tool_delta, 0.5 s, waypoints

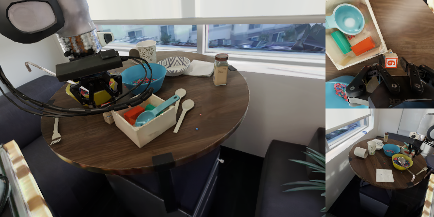R -204 303 435, 2 100 -1, -94 1 -33, 52. Camera 354, -7 60 80, 99 11 0

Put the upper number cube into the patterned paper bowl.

R497499503499498497460
